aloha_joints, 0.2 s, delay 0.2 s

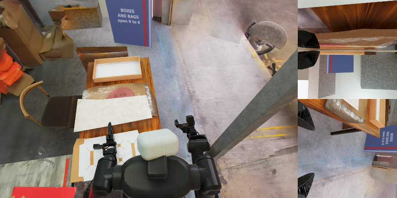R joints 10 -8 -1 -126 -4 53 8, 494 -234 125, 82 11 -56, 15 -99 2, 92. L joints 13 19 -7 -84 114 -12 -23, 484 359 61, 99 15 -9, 9 0 100, 2. Camera -113 19 1376, 54 1 -84, -1 -100 -1
[0.229, 0.339, -0.126, -1.460, 1.994, -0.218, -0.394, 0.03, 0.176, -0.140, -0.021, -2.198, -0.068, 0.926, 0.146, 1.00]

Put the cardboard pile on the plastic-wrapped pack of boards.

[-0.096, 0.299, -0.209, -1.192, 1.973, -0.208, -0.301, 0.00, 0.176, -0.140, -0.021, -2.198, -0.068, 0.926, 0.146, 1.00]
